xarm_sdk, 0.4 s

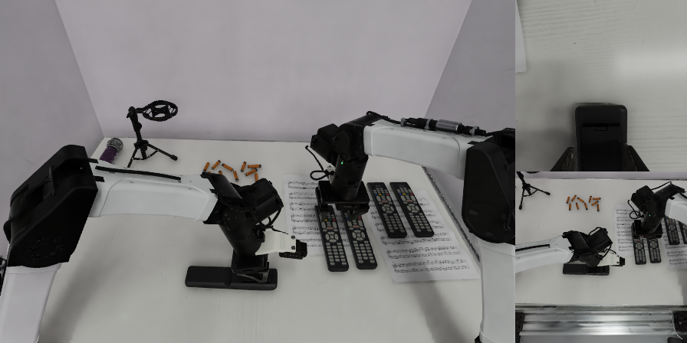R 336 -184 93, 4 -1 -100, -4 100 -1, 62. L 217 -8 50, 1 -32 -95, -100 5 -2, 41. Camera -176 7 670, 76 0 -65, 1 -100 2
right.set_servo_cartesian([336.1, -184.3, 93.2, -179.5, 2.2, -177.8])
right.set_gripper_position(561)
left.set_servo_cartesian([217.1, -7.6, 49.8, -178.5, -18.9, -93.4])
left.set_gripper_position(370)

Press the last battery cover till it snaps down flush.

right.set_servo_cartesian([336.1, -184.2, 93.0, -179.5, 2.2, -177.9])
right.set_gripper_position(559)
left.set_servo_cartesian([219.5, 0.9, 69.0, -178.0, -19.3, -93.1])
left.set_gripper_position(336)
